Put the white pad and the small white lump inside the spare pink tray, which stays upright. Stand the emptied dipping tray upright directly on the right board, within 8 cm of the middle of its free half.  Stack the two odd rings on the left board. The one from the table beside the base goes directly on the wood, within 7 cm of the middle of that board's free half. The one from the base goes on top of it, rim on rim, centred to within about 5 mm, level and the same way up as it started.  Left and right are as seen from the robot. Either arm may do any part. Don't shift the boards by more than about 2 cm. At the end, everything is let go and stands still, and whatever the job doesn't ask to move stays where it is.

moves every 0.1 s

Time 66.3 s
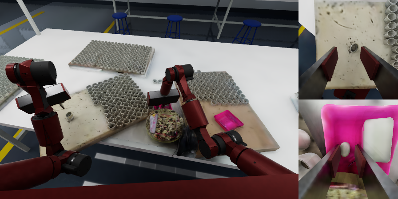C548 R514665380492598518598504520025e555621303 L390633354482594530585499553041e420630294 E497548

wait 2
R500492500
R500485501
R501476500
R502466500
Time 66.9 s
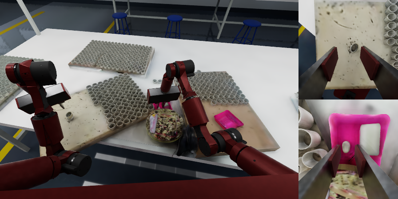C548 R514658380492598518598504520025e554619304 L390633354482594530585499553041e420630294 E497548

R510458496
R518453493
R520457493
R520460494
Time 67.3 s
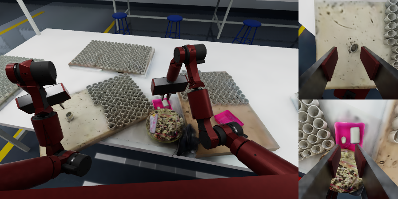C548 R520639376492598518598504521025e555615308 L390633354482594530585499553041e420630294 E497548

R512479496e499494503
R503495500e496499498
hold
hold
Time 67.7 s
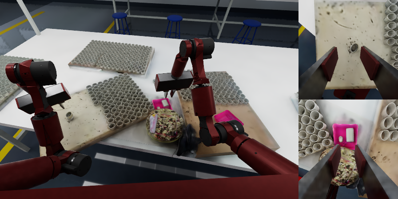C548 R523635376492598519598504520025e555613310 L390633354482594530585499553041e420630294 E497548

hold
hold
hold
hold
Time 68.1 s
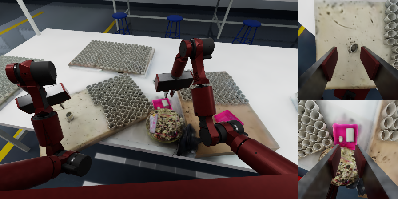C548 R523635376492598519598504520025e555613310 L390633354482594530585499553041e420630294 E497548

hold
hold
hold
hold
